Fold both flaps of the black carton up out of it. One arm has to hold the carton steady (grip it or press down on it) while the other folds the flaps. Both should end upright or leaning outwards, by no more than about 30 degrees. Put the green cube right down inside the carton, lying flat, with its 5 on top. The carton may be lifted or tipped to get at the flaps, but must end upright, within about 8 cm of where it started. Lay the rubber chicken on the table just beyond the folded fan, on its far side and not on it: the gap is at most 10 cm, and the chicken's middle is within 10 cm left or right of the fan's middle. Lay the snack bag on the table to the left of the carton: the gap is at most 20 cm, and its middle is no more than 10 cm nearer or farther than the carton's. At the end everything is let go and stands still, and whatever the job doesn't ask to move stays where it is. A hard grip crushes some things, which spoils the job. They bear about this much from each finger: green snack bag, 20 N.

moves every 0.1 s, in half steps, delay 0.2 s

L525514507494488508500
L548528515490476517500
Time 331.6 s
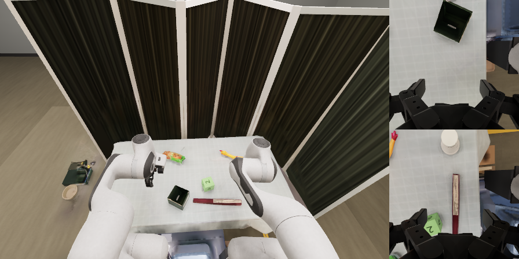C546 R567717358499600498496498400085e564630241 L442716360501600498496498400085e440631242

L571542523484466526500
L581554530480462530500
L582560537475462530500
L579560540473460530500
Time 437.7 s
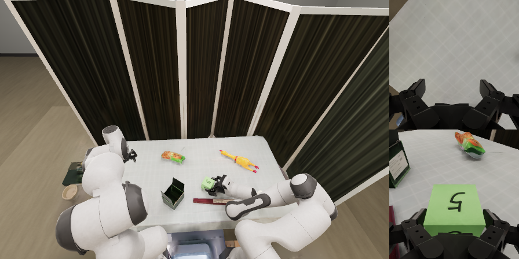C546 R524779384428554544552500585085e627677322 L396732388500600501566499575085e437623285

R498498495
R496496494491500487500
R496496494481500474500
R495492496476498461500e385352512
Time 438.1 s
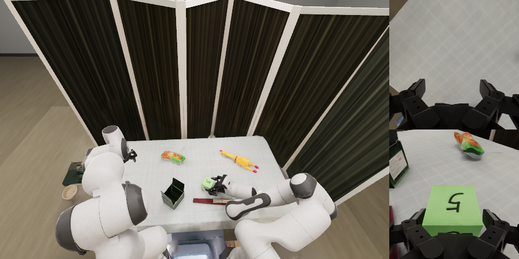C546 R525779385429555544553501585085e624673323 L396732388500600501566499575085e437623285

R496488494472494450500
R503486493470494445500
R510488492469496442500
R518492490469498442500
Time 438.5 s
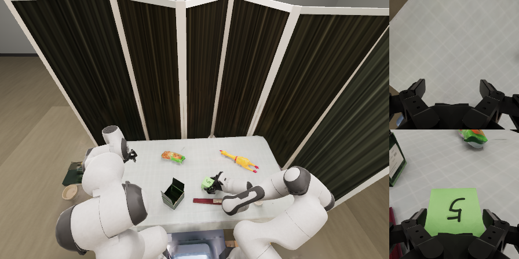C546 R522778385439571536553502585085e611659324 L396732388500600501566499575085e437623285

R520494489469500442500
R521496492470500445500
R519494497471500447500
R515492505470500449500
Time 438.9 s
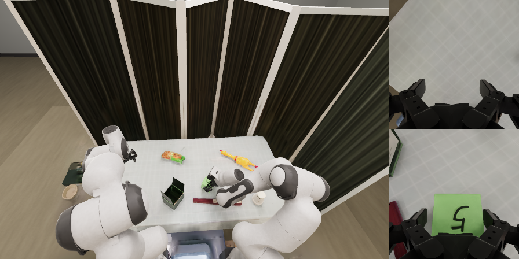C546 R523777383461589523552501585085e590640318 L396732388500600501566499575085e437623285

R512492508469500451500
R509492509469500451500
R507492508469500453500
R510498507477500468500
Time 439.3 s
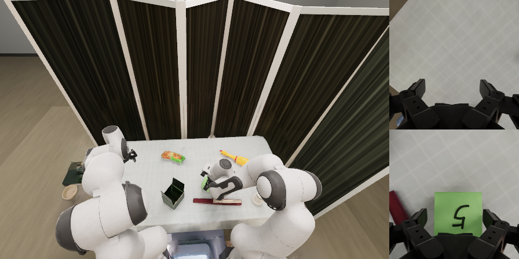C546 R524776383483598511552499585085e576633313 L396732388500600501566499575085e437623285

R512504508486500483500
R520512505491500491500
R526516501491500496500
R524518500493500497500
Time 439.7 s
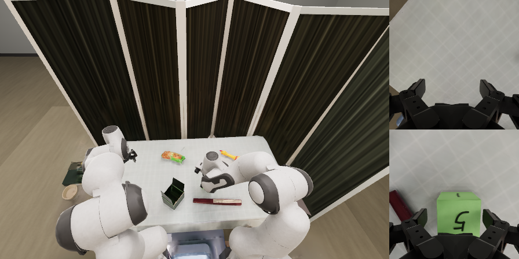C546 R522773384499600503553498585085e569631312 L396732388500600501566499575085e437623285

R518516499493498497500
R511514500495498498500
R504512502
R495510502
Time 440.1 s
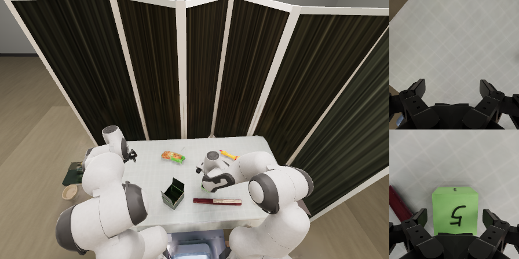C546 R525774383501600501553498585085e570632312 L396732388500600501566499575085e437623285

R492508503
R493506501
R496504500
hold
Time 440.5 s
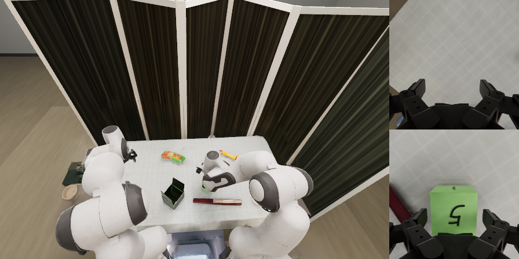C546 R525775384501600500553500585085e571632313 L396732388500600501566499575085e437623285

hold
R502496501
R502496501
R502496501
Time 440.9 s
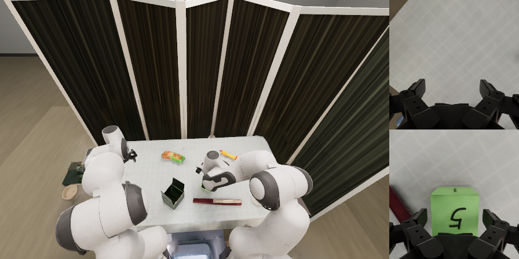C546 R524775384500600499553501585085e571633314 L396732388500600501566499575085e437623285

R503496499
R503496499
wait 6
R503498499500500500460
R503498499500500500460
R503498499500500500460
R501498498500500500460
R502500496500500500460
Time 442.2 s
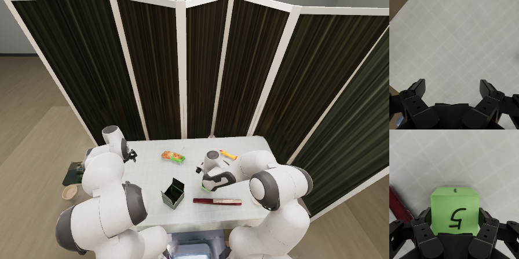C546 R525775384500600500553500585058e571633314 L396732388500600501566499575085e437623285

R502500496500500500460
R502500496500500500460
R500500496
R500502496
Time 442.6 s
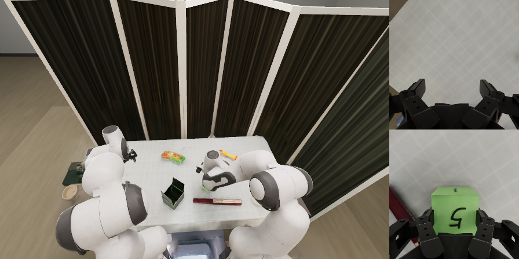C546 R525775384500600500553500585058e570632312 L396732388500600501566499575085e437623285

R500502496
R500502496
R498454495500510500490
R494406493500520500490
R483380490501532498490
R478370490503538493490
R470382484505544489490
R462392483506546492490
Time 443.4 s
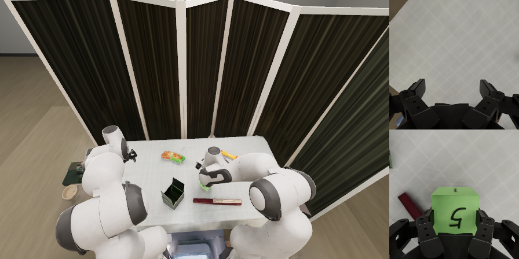C546 R521762383496600497567505574058e564628302 L396732388500600501566499575085e437623285

R456402485505548494490
R450404488504552495490
R443408490503552499490
R438410492504552502490
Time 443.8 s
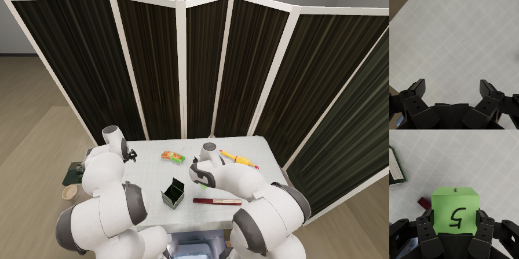C546 R516749378501600498583500555058e549625284 L396732388500600501566499575085e437623285

R435412493503552503490
R436416491503554503490
R434420490502554505490
R431424487502552505490
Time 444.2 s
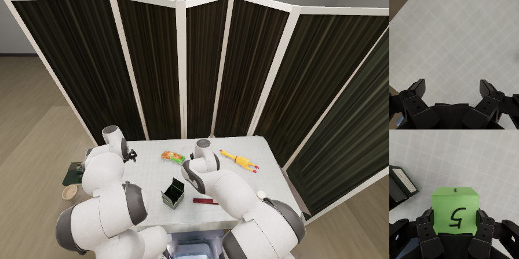C546 R509739376502600499596498529058e541627273 L396732388500600501566499575085e437623285

R422434482502552505490
R415442479502552505490
R404454474503552503490
R397462471503550503490
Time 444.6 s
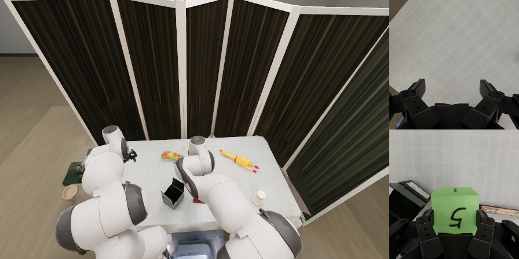C546 R501731373502600499600498501058e537628267 L396732388500600501566499575085e437623285

R420470479502534505490
R419474481502534505490
R415476479500538504490
R427476487500532504490
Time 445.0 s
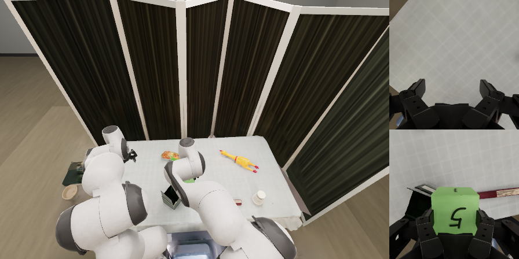C546 R490730368502600500598498480058e533630263 L396732388500600501566499575085e437623285

R421474486500532504490
R423474487501532507490
R424472488501532507490
R442472493502522505490
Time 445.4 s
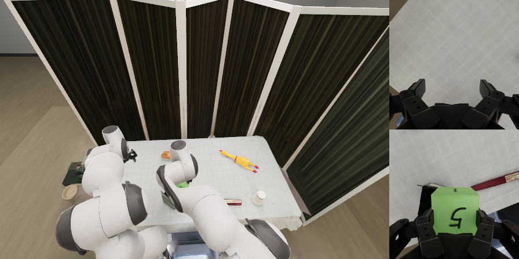C546 R481730364502600499593497463058e531632262 L396732388500600501566499575085e437623285

R447472496502518505490
R451472497500516504490
R451474497500516504490
R452472498500514504490
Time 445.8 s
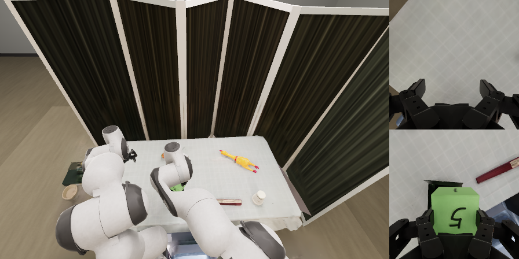C546 R475730362502600499587498451058e529633261 L396732388500600501566499575085e437623285

R454472499502512505490
R456472500502510505490
R456472500502508505490
R456472500502508505490
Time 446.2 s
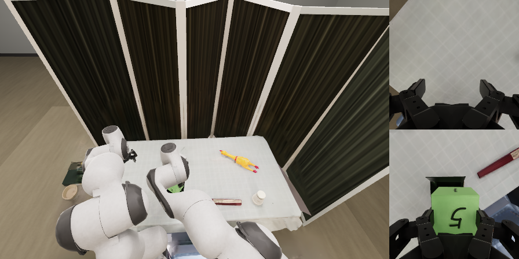C546 R471730360502600499582498443058e527634261 L396732388500600501566499575085e437623285

R460472502502508505490
R465472504501504507490
R471470506501502507490
R473470505501500507490
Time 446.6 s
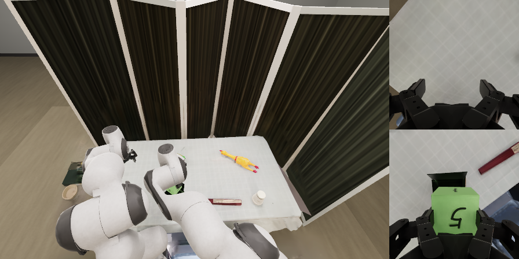C546 R468730359503600499580498440058e526634260 L396732388500600501566499575085e437623285

R475470506501500507490
R473470505
R478474505
R487480505
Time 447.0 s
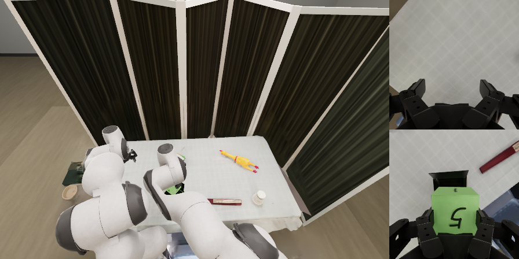C546 R467729360501600499580499440058e526635260 L396732388500600501566499575085e437623285

R497490503
R502496501
R504502500
R504502500
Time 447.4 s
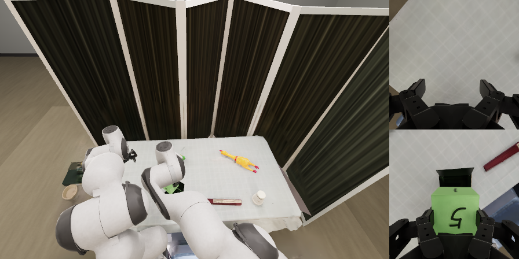C546 R465726360499600500580501440058e526635260 L396732388500600501566499575085e437623285

R503504499
R503504499
R503504499
R503504499
R503504499
R503504499
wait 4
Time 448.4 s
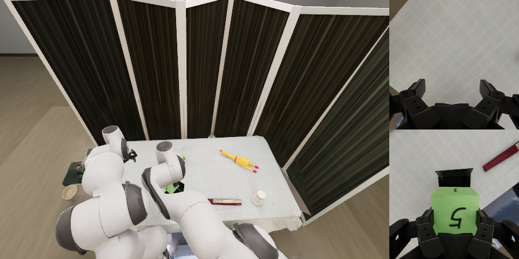C546 R465727360499600500580500439058e525635260 L396732388500600501566499575085e437623285

hold
R499522502500494500490
R502546505500490500490
R500574504500490500490
R499594506500492500490
R498578505
R493578506
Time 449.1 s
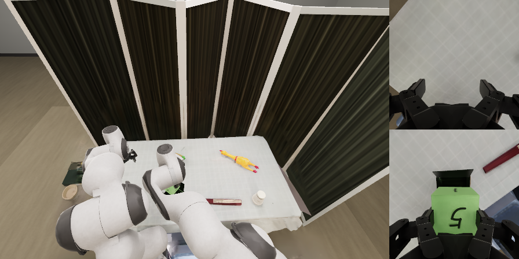C546 R466735360501600500581499441058e524636261 L396732388500600501566499575085e437623285

R490578507500496504490
R486558507500496504490
R489564506500496504490
R487566505500496504490
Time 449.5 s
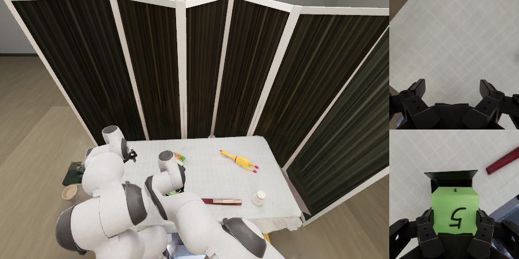C546 R467747360502600499581498442058e520637264 L396732388500600501566499575085e437623285

R487552505500496504490
R489552506
R488548508503496503490
R483546508503494503490
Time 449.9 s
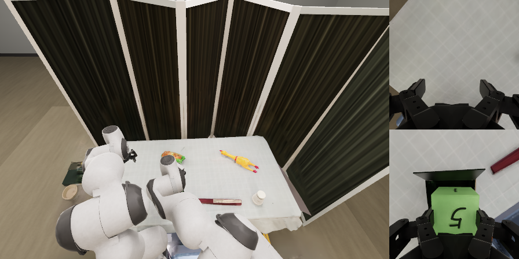C546 R467756360501600498581498441058e517639267 L396732388500600501566499575085e437623285

R484534506503494503490
R484528506503496503490
R482522505503496503490
R480520504503496503490
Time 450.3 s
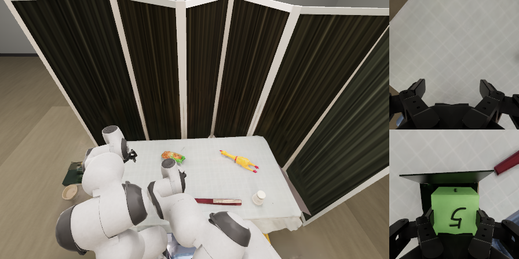C546 R468762360502600499581498441058e514641268 L396732388500600501566499575085e437623285

R480520504502494505490
R480518504502494505490
R480518504502494505490
R480516504500496504490
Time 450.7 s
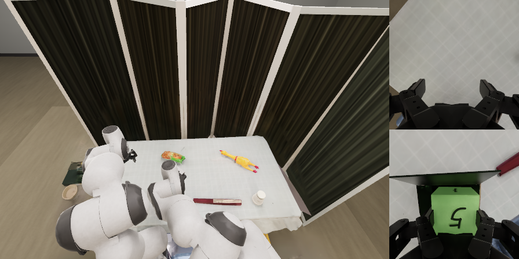C546 R468766360502600499581498441058e512643269 L396732388500600501566499575085e437623285

R479512503500496504490
R479508503500496504490
R479508503500496504490
R479508503500496504490
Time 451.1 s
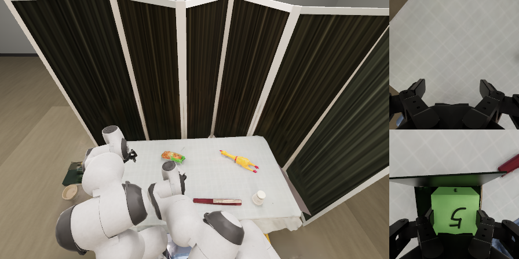C546 R468767360502600499581498441058e511643269 L396732388500600501566499575085e437623285

R479508503500494504490
R479508503500494504490
R479508503500494504490
R479508503500496504490
R479508503500496504490
R479508503500496504516
R479508503500496504516
R479508503500496504516
R479506503503494503510
R478500505503494503500
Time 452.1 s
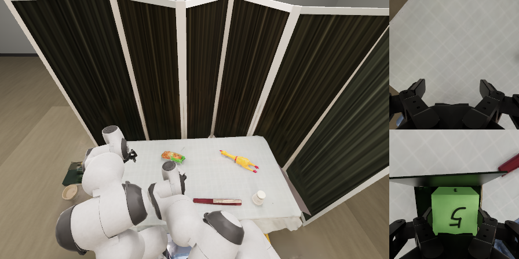C546 R468767360502600499581498441069e511643269 L396732388500600501566499575085e437623285

R478498505503496503500
R481496503
R483496503
R484496502
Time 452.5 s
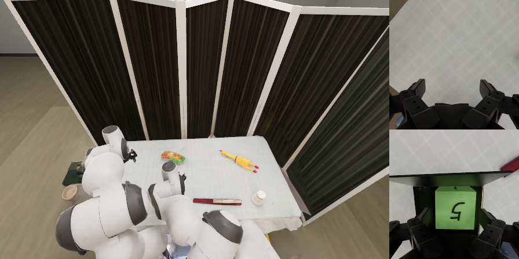C546 R467768361501600499582499442074e511644270 L396732388500600501566499575085e437623285

R487498501
R489498500
R489466500
R492432499
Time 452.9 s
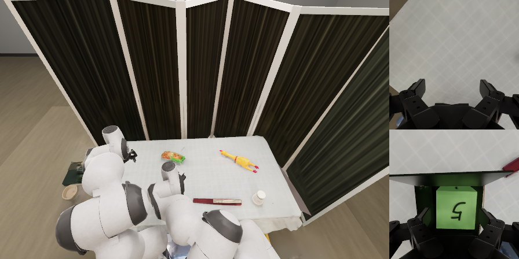C546 R467768361501600500582499443074e511644270 L396732388500600501566499575085e437623285

R493388497
R498354490
R501334478492504503500
R505330474489504504500
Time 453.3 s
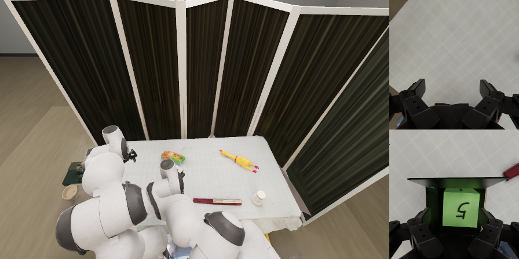C546 R465758364501600504583501444074e514641268 L396732388500600501566499575085e437623285

R537376486488514503500
R565422501488522503500
R588464514487528499500
R603490520488532497500
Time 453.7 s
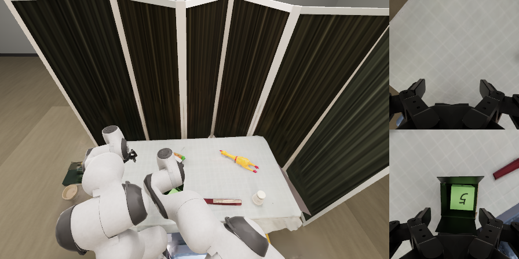C546 R465737365499600505582504443074e523636264 L396732388500600501566499575085e437623285

R607506520488532497500
R607512520488534497500
R582512509490526498500
R580512512490526498505
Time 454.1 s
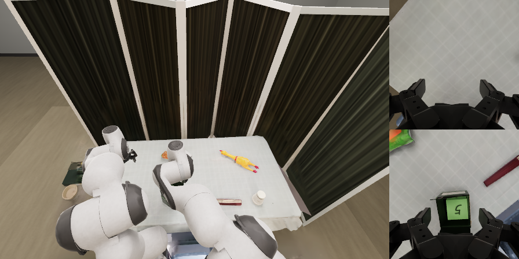C546 R477733372498600504574504433074e526634265 L396732388500600501566499575085e437623285

R583512516490528498505
R592512524490532498505
R578512518492526499500
R581512519492526499500
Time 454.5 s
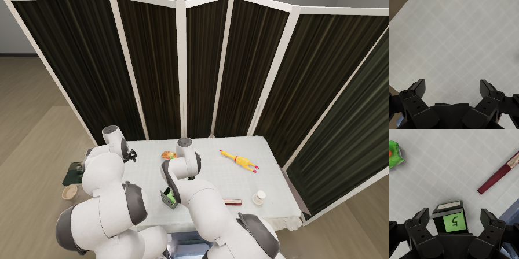C546 R489733377499600504564503423079e526633267 L396732388500600501566499575085e437623285

R583512520491528500500
R592514524491532500500
R576514517491526500500
R577514519491526500500
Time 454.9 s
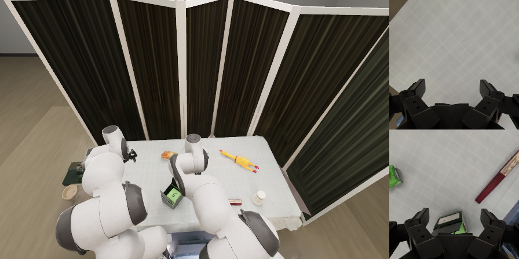C546 R499733383500600504554503416079e526633270 L396732388500600501566499575085e437623285

R578516522493528501500
R587516526493530501500
R569516518492524503500
R571518519491526505505
